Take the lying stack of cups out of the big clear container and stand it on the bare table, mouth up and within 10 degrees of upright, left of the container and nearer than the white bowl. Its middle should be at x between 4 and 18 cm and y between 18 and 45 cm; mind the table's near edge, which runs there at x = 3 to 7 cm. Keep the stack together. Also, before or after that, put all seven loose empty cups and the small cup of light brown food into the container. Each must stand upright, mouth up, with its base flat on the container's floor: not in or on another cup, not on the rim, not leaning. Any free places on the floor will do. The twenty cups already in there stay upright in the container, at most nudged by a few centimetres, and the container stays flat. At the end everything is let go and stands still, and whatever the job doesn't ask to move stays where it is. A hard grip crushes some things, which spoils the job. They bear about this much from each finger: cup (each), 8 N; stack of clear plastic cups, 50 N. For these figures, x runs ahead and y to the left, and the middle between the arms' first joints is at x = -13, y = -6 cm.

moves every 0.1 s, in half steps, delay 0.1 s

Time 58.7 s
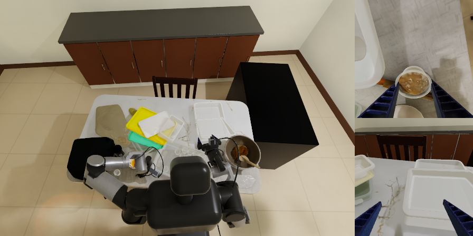C558 R553789391477524594597502523104e587782263 L445829333500600500457500410052e397720312

hold
hold
hold
L500500500500500500516
L500500500500500500516
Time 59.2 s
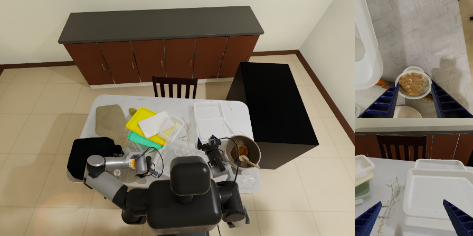C558 R553789391477524594597502523104e587782263 L445829333500600500457500410055e397720312

L500498503500500500510
hold
L501498504
L501498504
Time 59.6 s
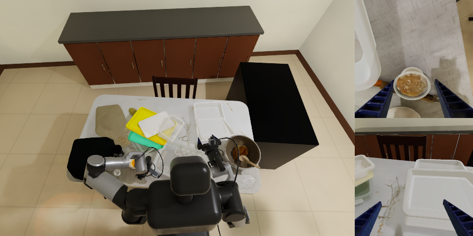C558 R553789391477524594597502523104e587782263 L445829333500600499457499410068e397720312

hold
L501492504
L502486509
L503490506500460500500
L500496503500420500500
L499500499500410500500
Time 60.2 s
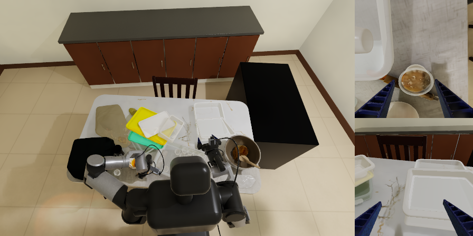C558 R553789391477524594597502523104e587782263 L445827334500600500477500403068e398719312

L499502499500410500500
L500502497500408500500
L500502497500408500500
L501500499499450499495
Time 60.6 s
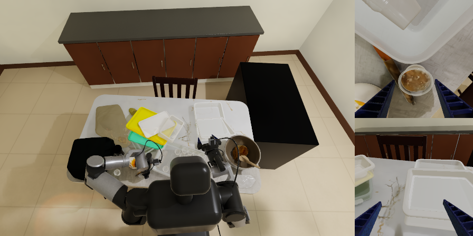C558 R553789391477524594597502523104e587782263 L445827334500600500545501411068e397721311

L501500499499490499495
L500502497500498500495
L499502499500498500495
L500500497499500501495
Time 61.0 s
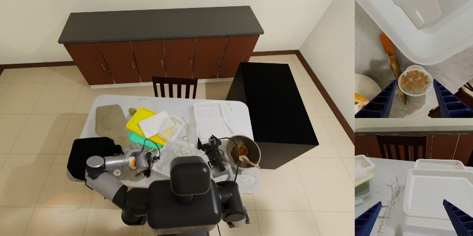C558 R553789391477524594597502523104e587782263 L445827335500600500556500417062e397722311

L500500497499500501495
L500500500500500500495
L500500500500500500495
hold
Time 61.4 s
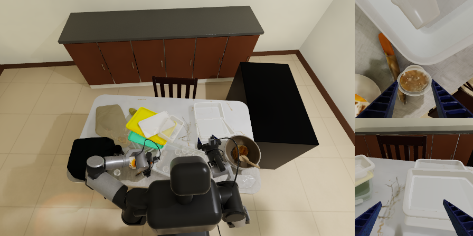C558 R553789391477524594597502523104e587782263 L445827334500600500556500417055e397722311

hold
hold
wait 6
L500500500500500500506
L500500500500500500506
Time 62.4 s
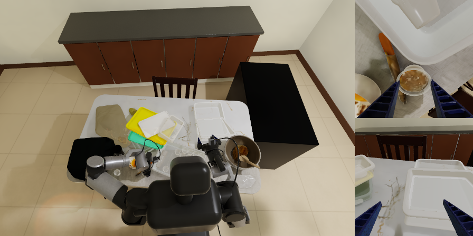C558 R553789391477524594597502523104e587782263 L445827334500600500556500417054e397722311

hold
hold
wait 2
L500500500500500500495
L500500500500500500495
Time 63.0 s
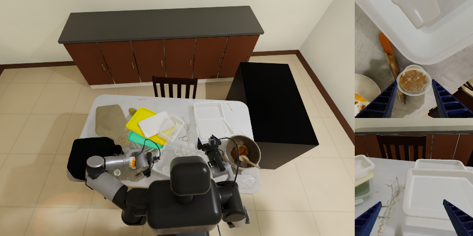C558 R553789391477524594597502523104e587782263 L445827334500600500556500417058e397722311

L500500500500500500495
hold
hold
hold
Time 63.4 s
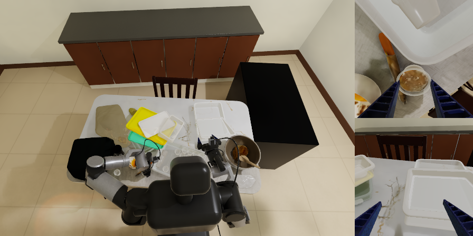C558 R553789391477524594597502523104e587782263 L445827334500600500556500417052e397722311

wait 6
L500494500
L500488500
L500480500
L500476503
L500484503
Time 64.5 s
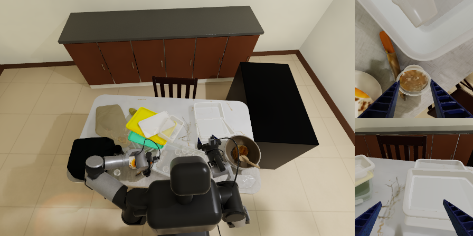C558 R553789391477524594597502523104e587782263 L445824334500600499556500417052e397721311

L500494503
hold
hold
L501486501
L503474500
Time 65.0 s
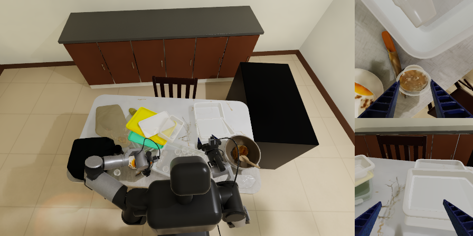C558 R553789391477524594597502523104e587782263 L445823334500600499556500417052e397719311

L503470500
L503476500
L503476500
L504472502
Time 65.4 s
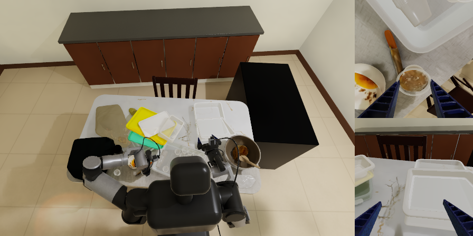C558 R553789391477524594597502523104e587782263 L445818334500600499556500417052e396717310

L504470504
L504470504
L503470503501502499500
L503476503
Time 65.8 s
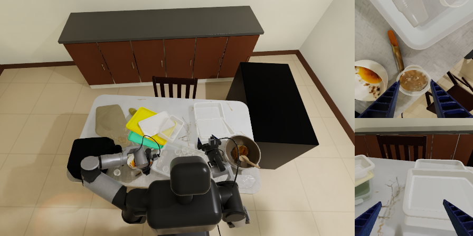C558 R553789391477524594597502523104e587782263 L446812334500600499556500417052e396714309

L508480506500504500500
L516480509
L522480513501506499500
L519480512501506499500
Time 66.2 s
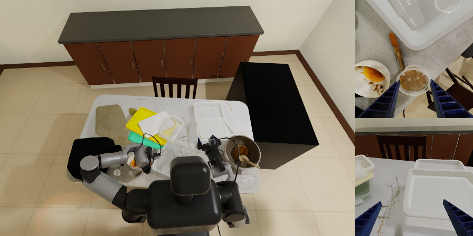C558 R553789391477524594597502523104e587782263 L448807335500600499554499416052e397712310

L518478511500506500500
L514484509
L508494506
hold
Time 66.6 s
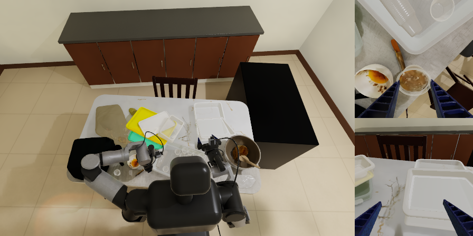C558 R553789391477524594597502523104e587782263 L451804336500600500551500414052e398711312

hold
hold
L505502509e504504507
L520504528503506500500e517512525
L541506549504512502500e536522546
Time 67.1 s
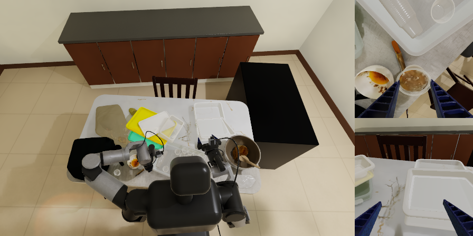C558 R553789391477524594597502523104e587782263 L452804338500600500551500414052e400712314

L563508567504516502500e555532564
L584510575503518500500e571540571
L598510573503518500500e587544570
L610510563503518500500e597544563
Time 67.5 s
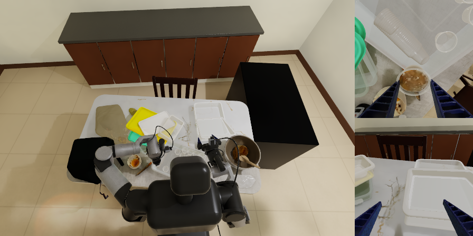C558 R553789391477524594597502523104e587782263 L467806351499600502539502408052e412719326

L615508547500516500500e602542554
L610508530499514499500e600538542
L597506518497512497500e586530527
L576506507496510498500e570524518
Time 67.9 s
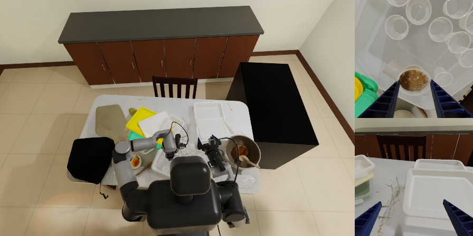C558 R553789391477524594597502523104e587782263 L489808359500600501528501404052e431727336

L545502503497506500500e543514509
L515500502e517506504
hold
hold
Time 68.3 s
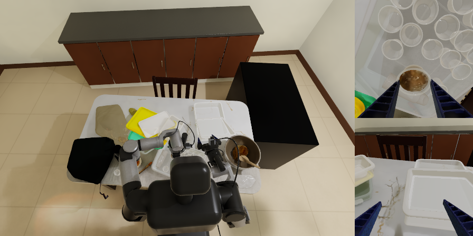C558 R553789391477524594597502523104e587782263 L497809359500600499524499403052e440730338

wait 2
L500514500
L500526500
L499530499
L499530499
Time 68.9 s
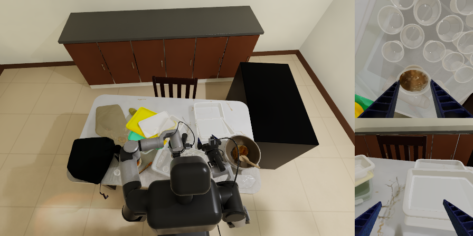C558 R553789391477524594597502523104e587782263 L498811360500600500524500403052e440731338

L499530499
L497530497
L497530497
L497532497
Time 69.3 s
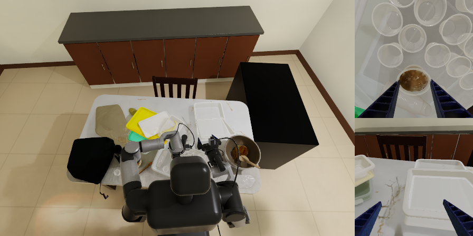C558 R553789391477524594597502523104e587782263 L497817360500600500524500403052e440734338

L499530499
L499530499
L500532497
L499522496
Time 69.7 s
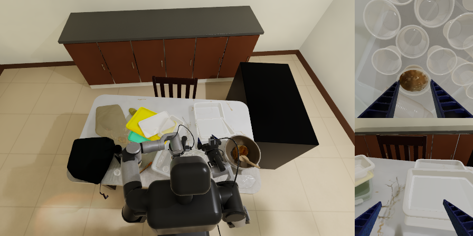C558 R553789391477524594597502523104e587782263 L498822360500600500524500403052e441737337

L497514497
L499514499
L499512499500500500509
L499506499500500500509
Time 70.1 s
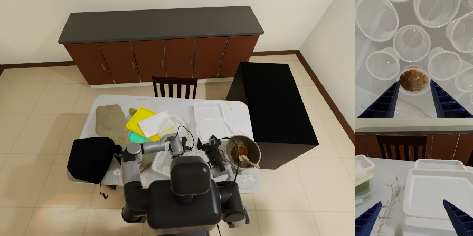C558 R553789391477524594597502523104e587782263 L497825360500600500524500403054e442738337

L499502499500500500505
hold
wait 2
L499488499
L499476499
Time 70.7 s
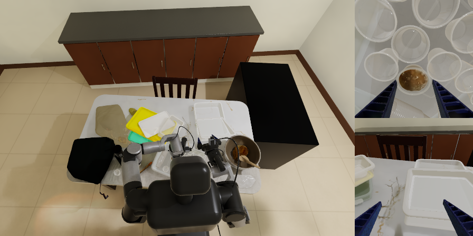C558 R553789391477524594597502523104e587782263 L497826359500600500524500403060e441738337

L501468501
L503468503
L503468503
L503466503
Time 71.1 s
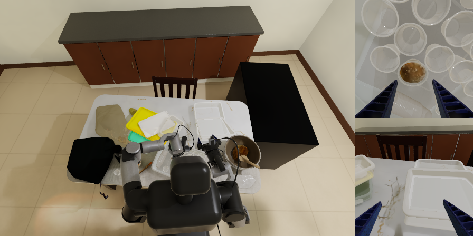C558 R553789391477524594597502523104e587782263 L497820359500600500524500403060e440736337

L501476501
L492482500500496500495
L483482496501492501495
L479478497503492500500
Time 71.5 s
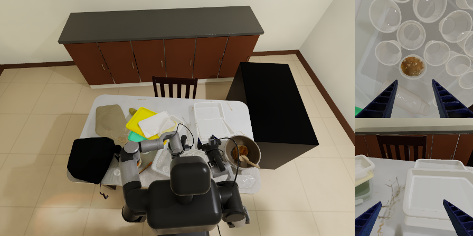C558 R553789391477524594597502523104e587782263 L496816359500600500527500404058e439733337

L480478496503492497500
L479480495503492497500
L481482493503492500500
L481480493503492500500
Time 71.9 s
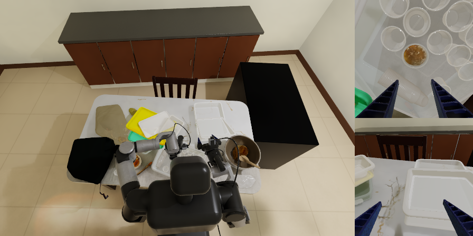C558 R553789391477524594597502523104e587782263 L491812358500600502533502406056e433731336

L479480495501492499500
L489486497
L497496497
hold
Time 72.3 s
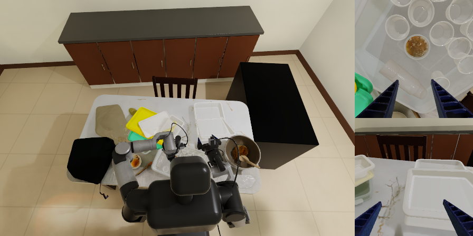C558 R553789391477524594597502523104e587782263 L488809357500600503537503407056e430729335

hold
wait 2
Le499502499
L504500496499496496500e493512495
L510502493500488492500e486524491
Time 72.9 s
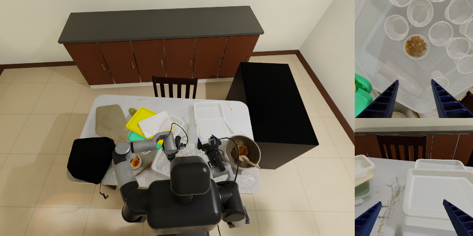C558 R553789391477524594597502523104e587782263 L488809357501600503537502407056e429730335

L509504492499482487500e480536483
L509504492499476484500e473546476
L505502493500468482500e468554470
L499500496500462479500e464560460
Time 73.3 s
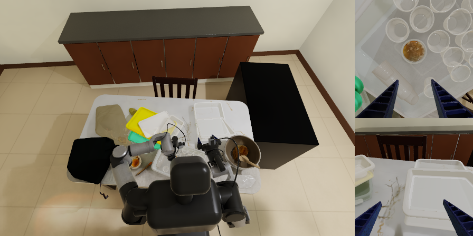C558 R553789391477524594597502523104e587782263 L490810356510599504551498414056e425738331

L484500503500456479500e460564450
L470500508500448482500e459564440
L451502511501440483500e457564431
L431502513502436485500e455560420
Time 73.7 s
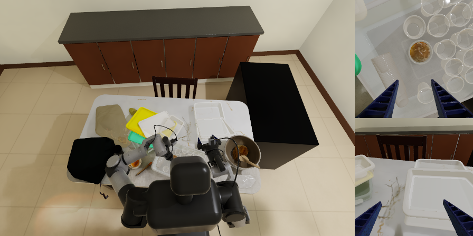C558 R553789391477524594597502523104e587782263 L486810357522597510577490437056e417751320

L407504513502430487500e456554408
L385506509503426492500e459546403
L365510500503424497500e462538397
L349508487504422502500e465528395
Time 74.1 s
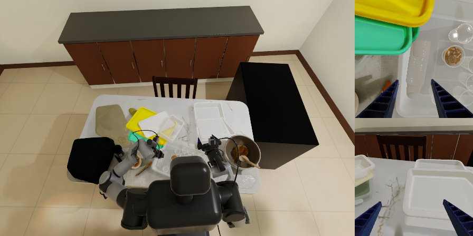C558 R553789391477524594597502523104e587782263 L465811360520595524597484484056e408761302

L337504474503422506500e469518393
L331500461504426510500e473508395
L331494450505430514500e477498400
L341488439505434517500e481492404
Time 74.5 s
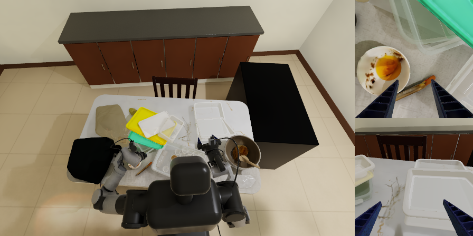C558 R553789391477524594597502523104e587782263 L431811354499595533592489537056e402764281

L353482435506440519500e486486413
L371476433506450519500e490482423
L390474437505458517500e492482434
L412476447503466516500e496482450
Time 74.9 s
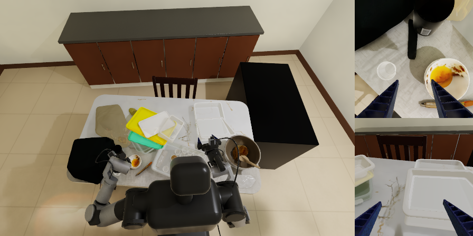C558 R553789391477524594597502523104e587782263 L402807341473591531570497571056e399762265

L437480460504476513500e496486463
L465486475501486507500e498492477
L485494489e500496492
L496498498
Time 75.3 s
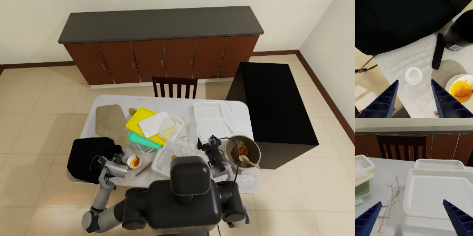C558 R553789391477524594597502523104e587782263 L391804334462588527559500581056e399759258

hold
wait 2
L497512500
L496524498
L499532496e488476484
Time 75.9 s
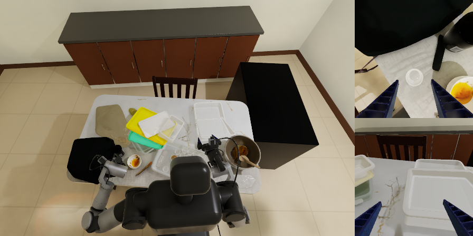C558 R553789391477524594597502523104e587782263 L390805334462588528558500581056e399759258

L500532497e482468486
L497530497
L500532497
L500532497
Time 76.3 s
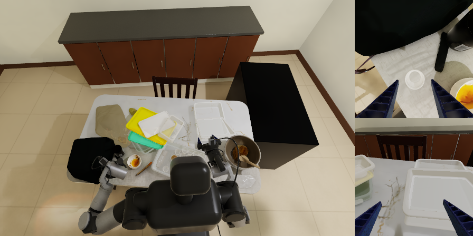C558 R553789391477524594597502523104e587782263 L390811334462588527558500581056e397756256

L502532496e493486493
L501530499e490482495
L500530497
L500532497
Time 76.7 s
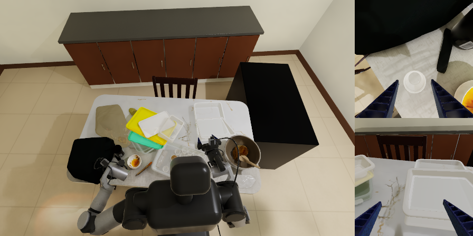C558 R553789391477524594597502523104e587782263 L390816334462588527558500581056e397755255

L502530496
L503530497
L501532499
L503522500
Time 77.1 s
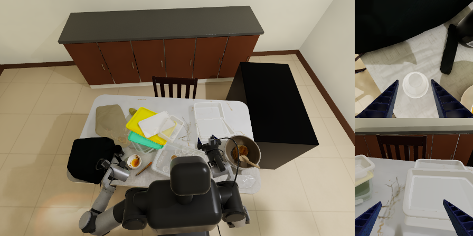C558 R553789391477524594597502523104e587782263 L390822334462588527558500581056e398756254

L503514500
L501512501
L501508501501500499495
L503504500500500500495
